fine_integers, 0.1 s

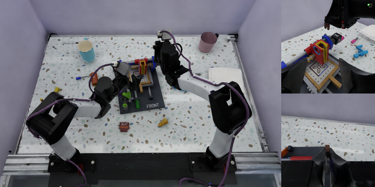R 487 -74 195, 96 17 -20, 17 -99 -2, 9. L 376 31 168, 78 -62 3, -62 -78 1, 69. Camera -168 10 949, 48 0 -88, -1 -100 0
48745,-7441,19452,-23375,-1757,-19001,861,37566,3129,16773,18056,-6208,18512,6932

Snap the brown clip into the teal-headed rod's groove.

48309,-7597,17778,-23761,-1787,-18986,0,37464,3097,16737,18148,-6331,18497,6958
